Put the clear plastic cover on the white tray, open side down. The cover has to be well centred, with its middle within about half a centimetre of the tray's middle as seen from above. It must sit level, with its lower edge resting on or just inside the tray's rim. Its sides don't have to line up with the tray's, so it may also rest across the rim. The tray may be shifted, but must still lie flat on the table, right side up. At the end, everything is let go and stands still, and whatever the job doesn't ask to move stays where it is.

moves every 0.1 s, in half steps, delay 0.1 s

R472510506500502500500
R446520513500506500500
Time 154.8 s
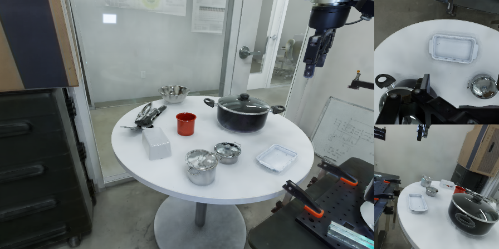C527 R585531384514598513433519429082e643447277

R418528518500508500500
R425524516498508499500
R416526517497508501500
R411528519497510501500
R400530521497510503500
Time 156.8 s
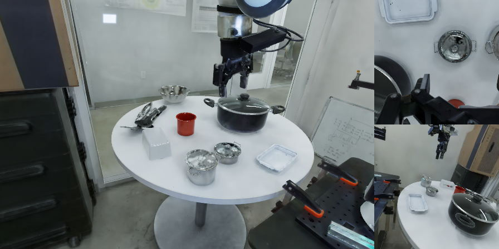C527 R534551394514599509422517440082e608433321

R409538529503510499500
R425532522502508501500
R422536524500508500500
R418538524500508500500
R408542527503510499500
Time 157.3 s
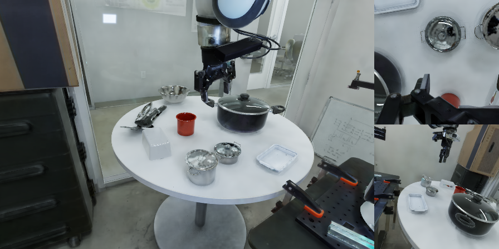C527 R522557397514599509419517444082e599435332

R424534520503508499500
R424538520501508498500
R421540521501508498500
R413542524501510498500
R430536520501508496500
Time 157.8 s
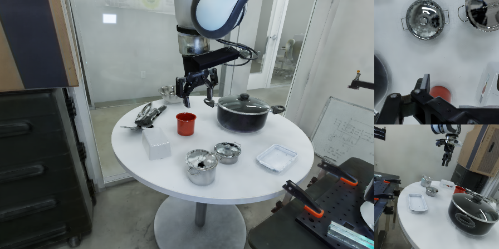C527 R508563400513599508417516447082e590441343

R430540520501510496500
R429542524502510494500
R422546525502510494500
R438538523502508494500
R435544524502510494500
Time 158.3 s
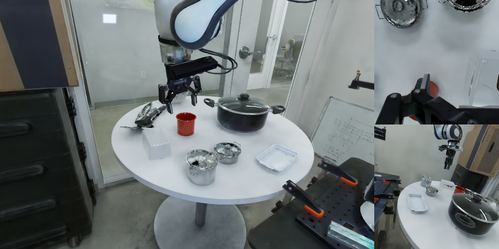C527 R495570403513599507414515451082e581449351

R434548526502510494500
R425554527502510494500
R439544524504508495500
R439552524504510495500
R439556524504510495500
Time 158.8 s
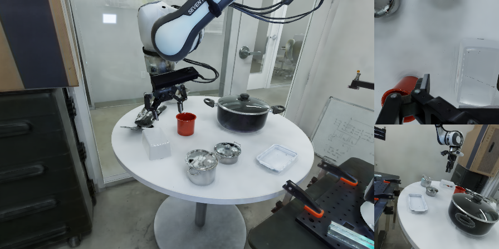C527 R483578405513599506412514454082e572459357

R437560525504510495500
R448552523504508495500
R458554520504506495500
R469550518505506493500
R478546517505504493500
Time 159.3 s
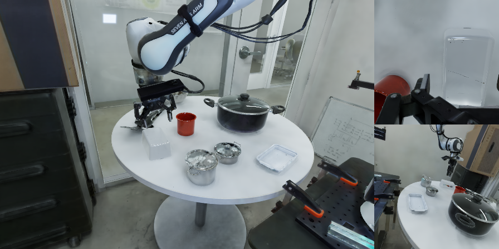C527 R473588408512599505410513458082e564470360

R483540515505504493500
R487532512505502493500
R489526511505502493500
R492522510505502493500
R494520510504502495500
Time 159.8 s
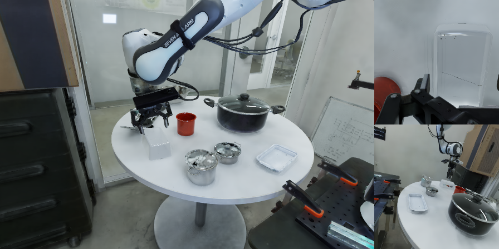C527 R470595409513599505410514458082e560476362

R496520511504502495500
R496520509504502495500
R498514510505502493500
R499510508507502494500
R502506507507502494500
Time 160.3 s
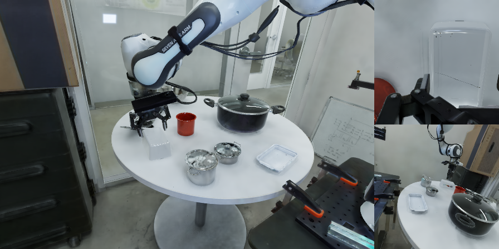C527 R469598409513599504410514459082e559479362

R502502505507502494500
R504502506504502495500
R504500506504502495500
R504502506504502495500
R503502503
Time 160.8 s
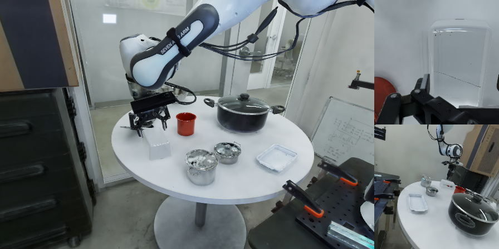C527 R469598410514599506410515459082e558480362

hold
hold
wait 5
R500510500
R498522499
R507522505
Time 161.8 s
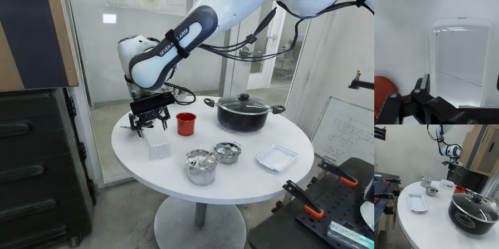C527 R469599410516599507410517460082e557481362

R512518509
R511510511
R510504508
R507510505
R506516502
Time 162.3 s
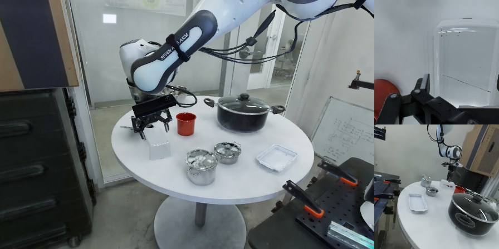C527 R471601411517598507410519460082e557482362

R504518501
R504522501
R504522501
R504518501
R502510501495498513500
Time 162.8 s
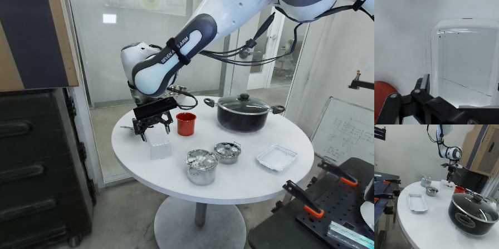C527 R472604411518598507410519460082e557483363

R500504500491498522500
R499498497488498530500
R504490491483496534500
R508486486485496527500
R511482483489496517500
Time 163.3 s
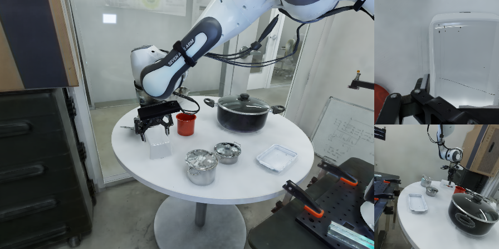C527 R470606414506600504408507461082e560482366

R511480478492496510500
R506482474493496508500
R503484475493496506500
R505484481495496507500
R508488484496496505500
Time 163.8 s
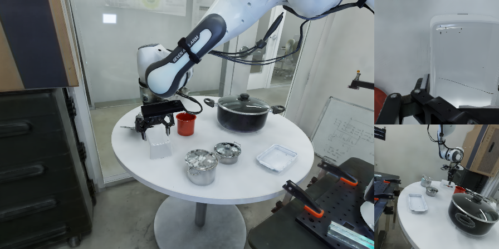C527 R470605413502600502408502460082e562480367

R511494489
R510500491
R506504496
R501506498
R498504499
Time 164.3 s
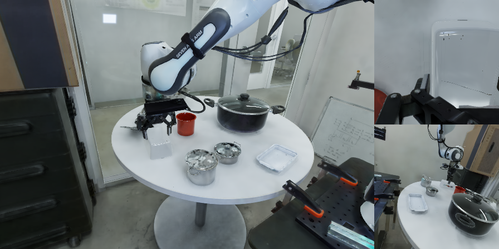C527 R472603411500600500409500459082e564477367

R496502500
R495502502
R495502502
R497502503
R497502503
R497502503
R497502503
R497502503
R497502503
R497502503
R497502503
R497502503
R497502503
R497504501
R497504501
hold
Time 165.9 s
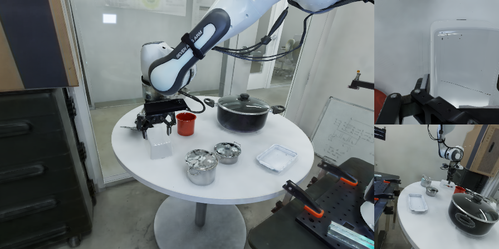C527 R471603411500600500409500459082e564477367

hold
hold
hold
hold
hold
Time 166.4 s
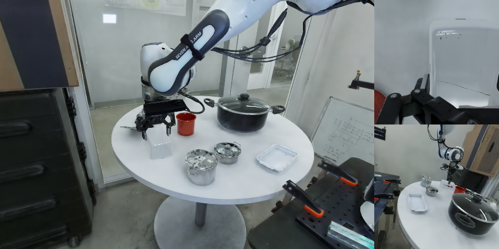C527 R471604411500600500409500459082e564478367

R504498500
R504498500
R504498500501500498483
R504498500501500498483
R504498500501500498486
R504500500501500498487
R504500500500500500487
R504500500500500500487
R504500500
R504500500
R504500500
R504500500
R504500500
R504500500
R520458488
R533416476
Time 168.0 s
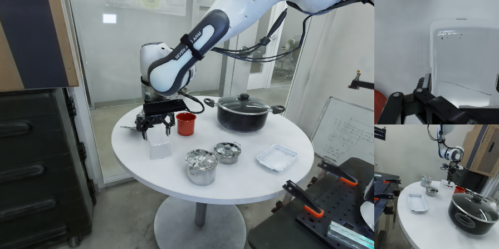C527 R471604411500600500409500459079e564477367

R564388467500510500490
R589370457498520499490
R605386455498526499490
R610408453497526501490
R608428454497524501490
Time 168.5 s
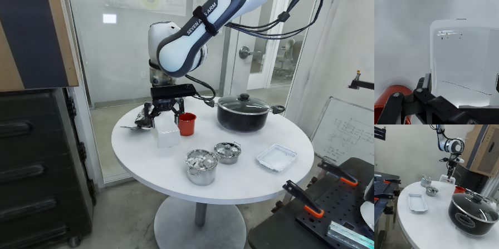C527 R481588409501600501406501465079e572463361

R575454462499518504490
R569462466500518504490
R568466468500520506490
R576464469502522507490
R557468475502516507490
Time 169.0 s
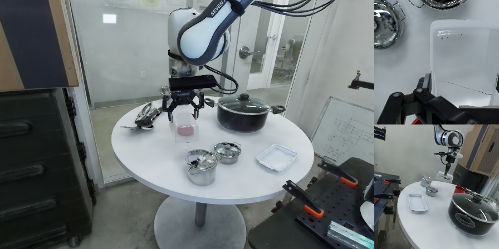C527 R498581404503600499403503476079e582450354

R562466477502516507490
R565468476502518507490
R576468476503522508490
R557472481503516508490
R560474483503518508490
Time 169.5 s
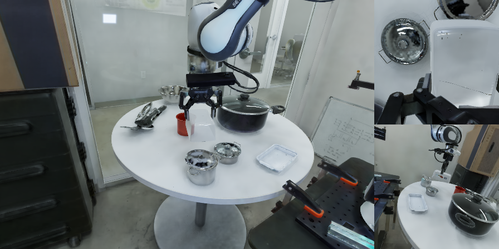C527 R513577401503600498401503487079e590443348

R565476482503518508490
R577478483504520506490
R558480488504516506490
R562480490506516507490
R564482488506518507490
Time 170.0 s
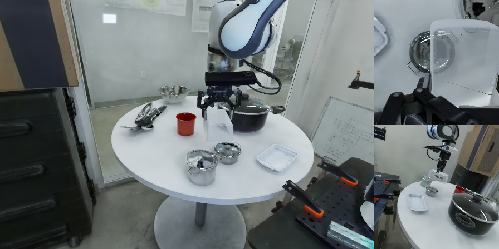C527 R527576398503600498400503497079e597438341

R575484488506520507490
R557486492504514506490
R560486493506514507490
R562490494506514507490
R575492495506516507490
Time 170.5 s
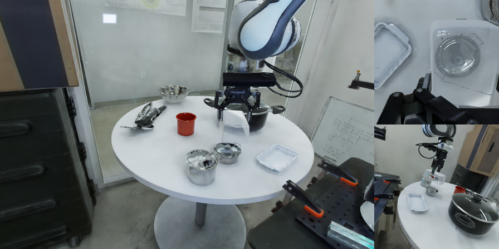C527 R541576396502600498400503509079e603435334

R556492498507512505490
R560494500507512505490
R562496500507512505490
R575502501506516507490
R556498505506510507490
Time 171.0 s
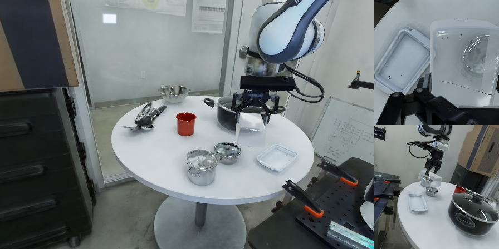C527 R555578394502600497402503520079e607433329

R558502505507510505490
R559506508507512505490
R570514508507514505490
R552508509507510505490
R553518512507510505490
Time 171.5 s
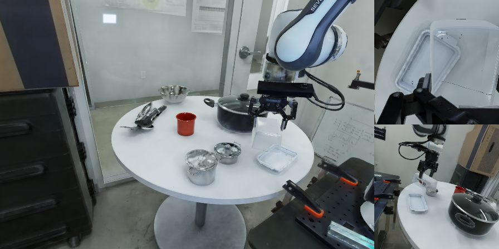C527 R569581393502600497405503530079e610433326

R554524516507512505490
R559532519507512503490
R549528519506510502490
R533534521506502502490
R518538526
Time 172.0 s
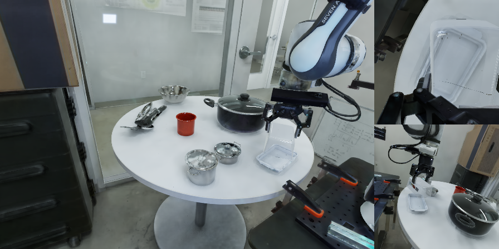C527 R581586393501600498408502540079e612433328

R511540528506496502490
R508538529504494501490
R504534527504494501490
R502528529504494501490
R499522530504494501490
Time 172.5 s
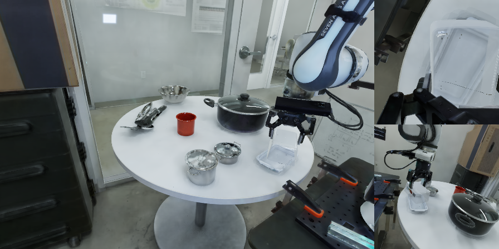C527 R585593393500600498409501541079e610434335

R499520532506494502490
R496518533506494502490
R496518533506494502490
R494514532504494501490
R490508531504494501490
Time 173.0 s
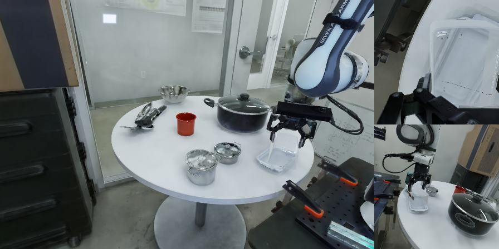C527 R587596393500600498409501541079e609435340

R488504532504494501490
R488502532506494502490
R488500530506494502490
R489500528506496502490
R491500524
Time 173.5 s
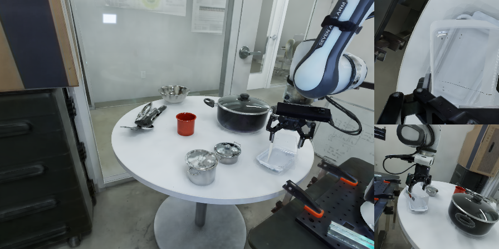C527 R587597395500600499408501540079e609436342

R492502516
R493502508
R496502500
R497500497
R500498496
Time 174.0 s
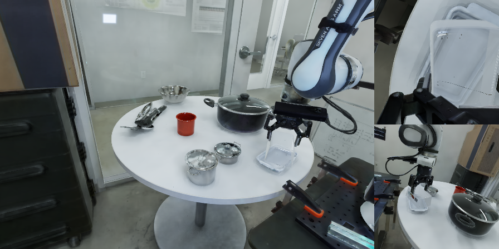C527 R586597397500600500408500539079e609437344

hold
hold
hold
hold
hold
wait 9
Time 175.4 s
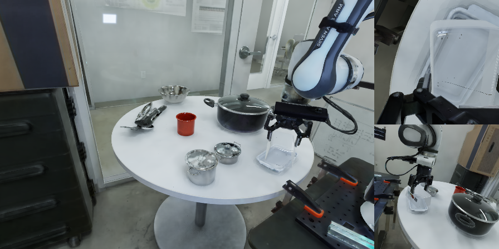C527 R586597397500600500408500539079e609437343

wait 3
R498504499
R496506499
R496508499
R496510499
R496510500
R496510500
R496510500
R496510500
R496510500
R496508500
R496508500
